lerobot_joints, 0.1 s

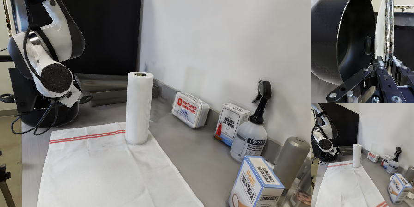R joints 8 12 -1 -148 88 114 -70, 382 263 187, -1 92 -38, -3 38 92, 16. Camera 337 -531 448, 54 75 -39, 83 -55 9
{"j1.pos": 8.2, "j2.pos": 12.4, "j3.pos": -0.9, "j4.pos": -148.0, "j5.pos": 88.2, "j6.pos": 113.8, "j7.pos": -69.7, "grip.pos": 19}

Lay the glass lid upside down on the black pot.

{"j1.pos": 6.1, "j2.pos": 20.3, "j3.pos": -0.8, "j4.pos": -145.9, "j5.pos": 91.0, "j6.pos": 108.4, "j7.pos": -75.2, "grip.pos": 0}
